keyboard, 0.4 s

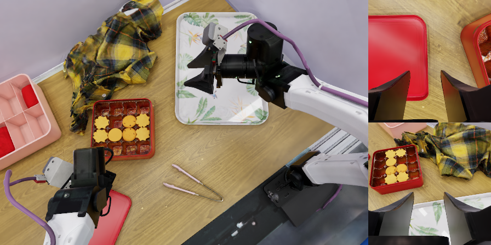R 11 555 307, -97 21 14, 15 1 99, 51. L -246 688 21, -46 87 17, 36 1 93, 52. Camera 752, -1 96 29, 100 1 0

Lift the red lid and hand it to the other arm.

R> d14 r8 w7 e1 j4 x1 L> r1
